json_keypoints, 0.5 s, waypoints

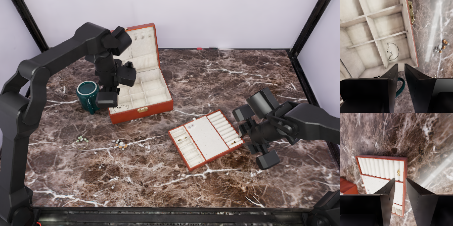R 235 -225 71, 29 23 -93, -84 -41 -37, 19. L 379 195 104, 0 0 -100, -100 -4 0, 11. Camera -121 0 721, 58 1 -82, 2 -100 0
{"right": {"points": [200.3, -253.0, 182.0, 251.6, -217.6, 77.7, 219.3, -233.3, 63.6]}, "left": {"points": [379.1, 195.2, 224.1, 363.0, 194.1, 104.2, 394.2, 195.5, 104.1]}}

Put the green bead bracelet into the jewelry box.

{"right": {"points": [200.3, -252.8, 182.1, 251.7, -217.4, 77.8, 219.3, -233.1, 63.7]}, "left": {"points": [291.2, 278.3, 177.9, 277.0, 287.4, 58.1, 303.4, 270.7, 57.8]}}
